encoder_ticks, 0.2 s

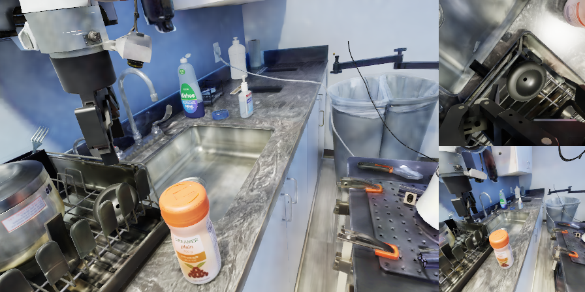R joints 13 17 13 -99 -10 118 -6, 601 250 363, 7 -4 -100, -57 82 -8, 88. Camera 267 524 542, 39 -80 -46, -92 -36 -15
2194,2239,2193,922,1940,3385,1976,88

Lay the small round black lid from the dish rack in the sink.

2206,2305,2192,1016,1911,3357,1949,88
